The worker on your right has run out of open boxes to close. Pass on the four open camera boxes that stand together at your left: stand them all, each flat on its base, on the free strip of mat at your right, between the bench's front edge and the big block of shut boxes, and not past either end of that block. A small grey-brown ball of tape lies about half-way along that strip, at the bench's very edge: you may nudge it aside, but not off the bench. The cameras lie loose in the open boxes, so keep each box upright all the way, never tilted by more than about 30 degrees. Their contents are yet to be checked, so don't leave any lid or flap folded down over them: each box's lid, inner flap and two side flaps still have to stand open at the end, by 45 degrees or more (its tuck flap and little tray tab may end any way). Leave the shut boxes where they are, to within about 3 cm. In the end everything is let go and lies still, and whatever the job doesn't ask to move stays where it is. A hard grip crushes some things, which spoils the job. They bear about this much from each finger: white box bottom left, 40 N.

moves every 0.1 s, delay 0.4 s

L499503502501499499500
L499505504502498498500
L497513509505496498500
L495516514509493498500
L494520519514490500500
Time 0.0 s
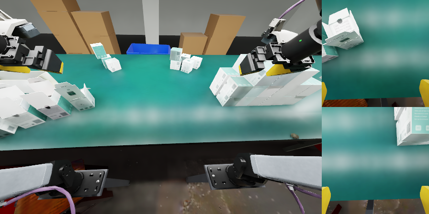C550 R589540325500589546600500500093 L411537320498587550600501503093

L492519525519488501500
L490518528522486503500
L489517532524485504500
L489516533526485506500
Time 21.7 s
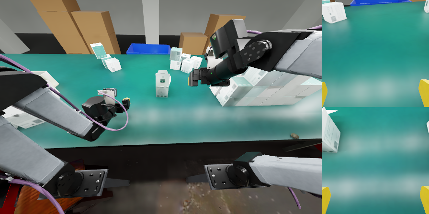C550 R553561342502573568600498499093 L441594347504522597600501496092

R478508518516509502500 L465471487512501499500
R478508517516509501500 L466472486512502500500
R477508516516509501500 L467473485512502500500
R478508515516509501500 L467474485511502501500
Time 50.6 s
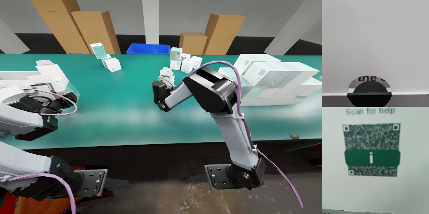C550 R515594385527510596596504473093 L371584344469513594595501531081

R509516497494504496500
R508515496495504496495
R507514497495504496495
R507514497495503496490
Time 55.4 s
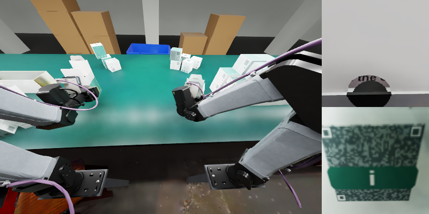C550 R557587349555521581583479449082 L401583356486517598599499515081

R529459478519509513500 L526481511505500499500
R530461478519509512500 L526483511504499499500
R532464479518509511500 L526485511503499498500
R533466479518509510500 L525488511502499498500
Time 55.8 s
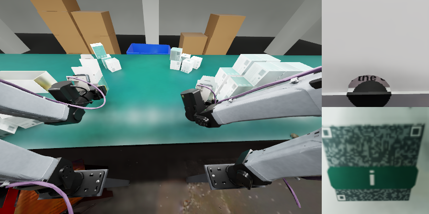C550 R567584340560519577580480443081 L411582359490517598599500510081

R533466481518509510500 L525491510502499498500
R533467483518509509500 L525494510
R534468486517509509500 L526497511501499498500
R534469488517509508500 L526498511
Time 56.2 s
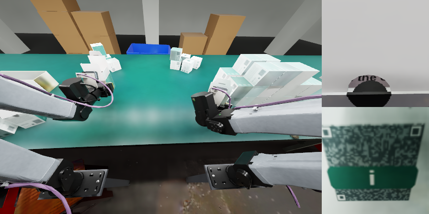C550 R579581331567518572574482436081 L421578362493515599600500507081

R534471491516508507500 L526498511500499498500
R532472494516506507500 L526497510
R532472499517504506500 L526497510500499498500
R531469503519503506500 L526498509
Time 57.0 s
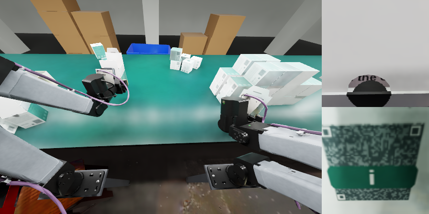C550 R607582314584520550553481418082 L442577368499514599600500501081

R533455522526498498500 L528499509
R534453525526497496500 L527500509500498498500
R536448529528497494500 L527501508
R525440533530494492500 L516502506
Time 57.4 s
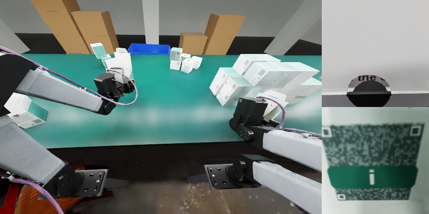C550 R621584309589525538543480412081 L452578370501514599600501498081

R513432537532492490500 L506501503499497498500
R505427539533490488500 L498501502499497499500
R504427538532491487500 L496500502500497499500
R504428535531492487500 L497499502500497499500
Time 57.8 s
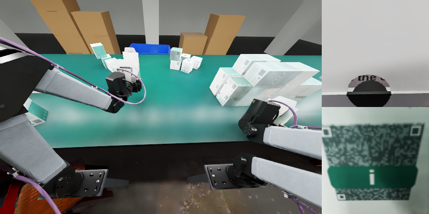C550 R633591305591533527535477409081 L462578372503513599600501497081

R504429534531493487500 L497499502500497498500
R504433529530495488500 L498499502
R518443521526499489500 L509500504
R531457514521502491500 L520503505500500500500
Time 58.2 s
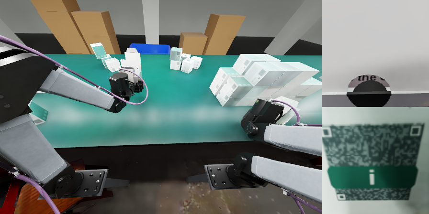C550 R634591307590533530538480410081 L464578372503514599600501497081

R542469509516505493500 L531505505499502500500
R547479507512505494500 L536507504499503501500
R545481509512504494500 L534507504499503501500
R546479510512503493500 L531508504
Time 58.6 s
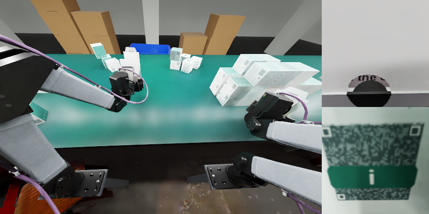C550 R637580313590524537540490409081 L464577374500513599600499500081

R546478510513503492500 L530508504
R547478510512503491500 L531509504499501500500
R547479509512503491500 L532509503
R547480508511503490500 L531511503
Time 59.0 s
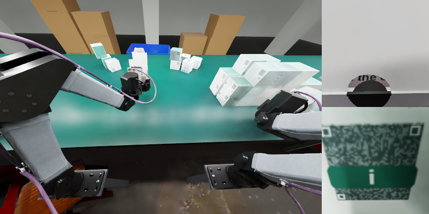C550 R651581312593525529532491405081 L475579376504513599600500497081

R548481507511503490500 L530512503498501501500
R548482507510503490500 L530514503
R548484506510502490500 L529515503
R548485506509502490500 L527515502498501501500
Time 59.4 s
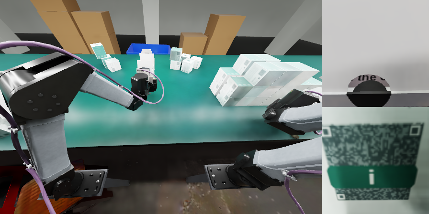C550 R665582313594525523526493404081 L485581378505512599600499495081

R548487505509503490500 L526517502
R547488505509503490500 L522517501
R547490504508502490500 L521517502
R545492502508502490500 L518518500
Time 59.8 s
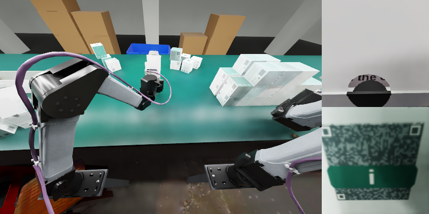C550 R678583313595525519521494402082 L494583379506512599600499494081

R543495502507502490500 L516518500499501502500
R537497502507502491500 L513518500
R534498502507501491500 L512517500
R529499502507501491500 L510514500
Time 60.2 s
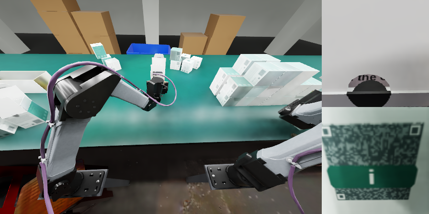C550 R694586314596524514516495401082 L502588381507513599600499493081

R526500501507501491500 L509513499
R521501500506501491500 L508511499
R518501501507500490500 L508510499
R514495501507500490500 L506505499
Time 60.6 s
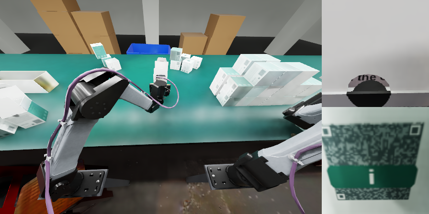C550 R705590314596524512513495401082 L506594381507514599600500493081

R512492501507499489500 L505503499
R511490501507500489500 L505502499
R510492500507500489500 L505501499
R509494500507500490500 L505502499502501498500
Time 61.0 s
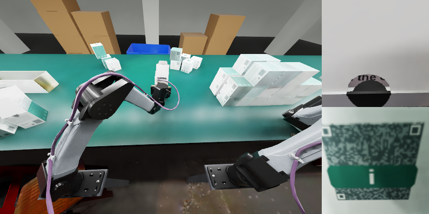C550 R709595313596525510512494401082 L507598381507516598600502493081

R508497499506500490500 L505502498502501498500
R508498499506500491500 L505502498502501498500
R507500499506500492500 L505504498
R506501498505499493500 L505505498
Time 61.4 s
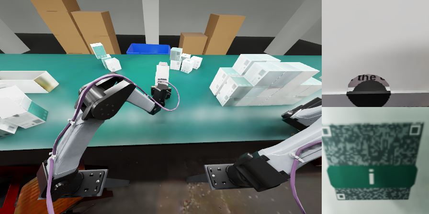C550 R711596314597523511512495401081 L507600382507516598600502493081

R505501498505499493500 L505505498
R504501498505499493500 L505504497
R504501498504500494500 L505504497
R503501498504500494500 L504504497
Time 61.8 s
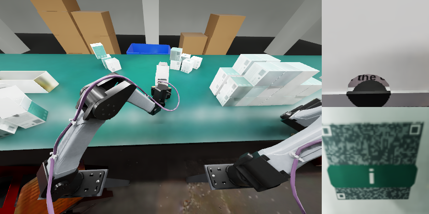C550 R712597314597521511512496401081 L508600382507515599600501493081

R503501498504500494500 L504504497
R503501498504500494500 L504504497
R503501498503500495500 L504503497
R502501498502500497500 L503503498
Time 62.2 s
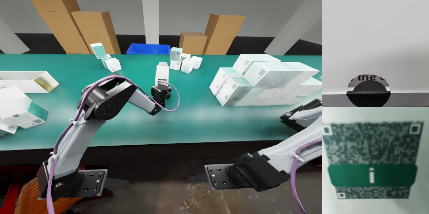C550 R712597314597520511512497401081 L508600382507515599600500493081

L502503498
L501503499
L500503500
L500503500
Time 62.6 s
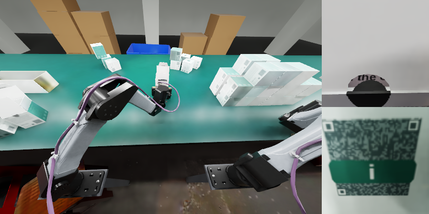C550 R713597314598517512512499401082 L508600382507514599600500493081

L500503499
L500503500
L500503499
L500502499
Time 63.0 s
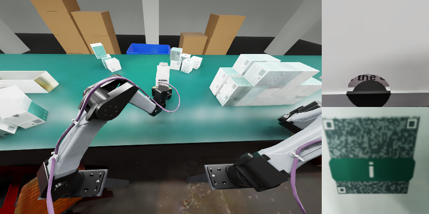C550 R713597313598515512512500401082 L509600381507513599600499493081

L500503499
L499502500
L499502500
R499501497 L499502500
R499501495 L499502500
R499501495500500500514 L499502500500500501514
R499501496500500500512 L499502499500500501513
R498501497500500500508 L499502499500500501509
R497501501 L499504499
R497501501 L499505499
R497501500 L499505499
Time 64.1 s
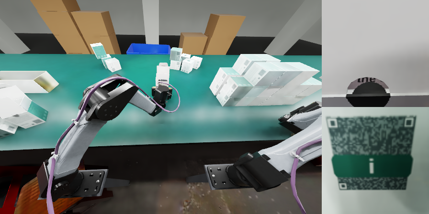C550 R714597312598515512512500401089 L509600381507513599600499493088

R493502500 L499505497
R490502499 L498505494
R487501499 L497504487
R484498499 L497504481
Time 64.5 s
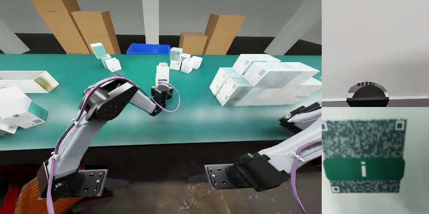C550 R714596312598514511512500401093 L509600382507512599600499493092

R482493499 L497498477
R480488498 L498488478
R479479499501501497500 L496477479503498497500
R478469500503501495500 L495467481504497496500
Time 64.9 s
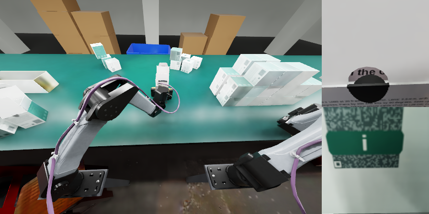C550 R712599311598515512513500401093 L509602380508514599600500492092

R474460500503502494500 L494459480505496495500
R470456500504502494500 L494458479505496494500
R465457504504501493500 L486460480505495495500
R462460507504500494500 L479462482504494495500
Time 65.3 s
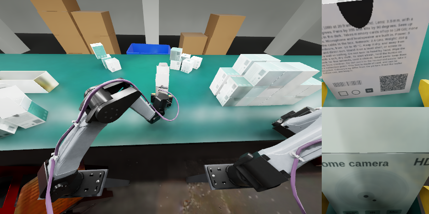C550 R705604309597521513514497401093 L509609371510519598599505489092

R460466509504499494500 L468465485504493495500
R459470509504498495500 L462465487504493495500
R459471509504498495500 L458467489505493494500
R459472509505498495500 L457468490505493494500
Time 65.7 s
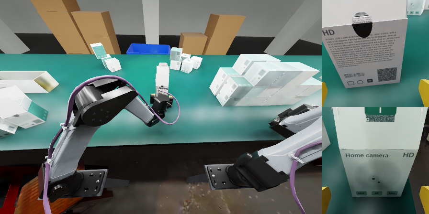C550 R694598310597520515516497401093 L508603364511518598599505488092

R459472510505499495500 L454470493505492494500
R459474509505499495500 L454471494505492494500
R459475509506499495500 L455471494505492494500
R459477507506499496500 L456472493505493495500
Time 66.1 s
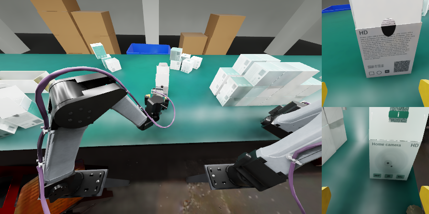C550 R682596313596520520521496402093 L501600359509518598599506490092

R460478507506499496500 L456473493504493495500
R460478507506499497500 L456474493504494495500
R459480507506499497500 L457476493504494495500
R459481506506499497500 L458478493504495496500
